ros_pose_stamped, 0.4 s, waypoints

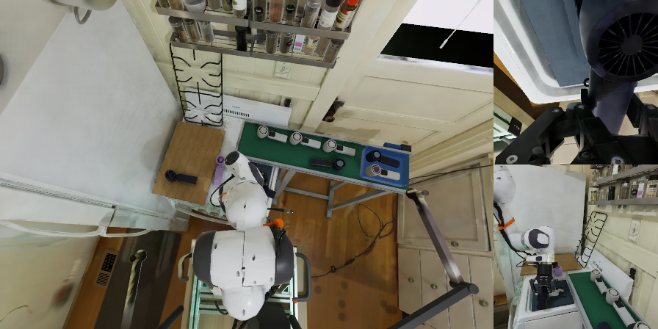R 349 -69 64, -18 -43 -88, 92 -39 0, 39. Camera 132 -7 1152, 31 3 -95, 6 -100 -1
pose: {position: {x: 0.3494, y: -0.0691, z: 0.0644}, orientation: {x: 0.808, y: 0.537, z: -0.201, w: 0.134}}
gripper: {position: 0.0393}

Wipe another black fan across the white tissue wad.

pose: {position: {x: 0.3479, y: -0.0674, z: 0.0594}, orientation: {x: 0.808, y: 0.538, z: -0.203, w: 0.131}}
gripper: {position: 0.0001}
